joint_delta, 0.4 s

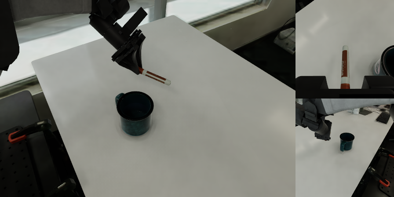R joints 21 138 122 -59 49 76, 515 93 96, 43 -64 -64, -86 -50 -7, 16. Camera 260 -305 504, 39 52 -76, 81 -58 3

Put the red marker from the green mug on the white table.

R501562443594529466484
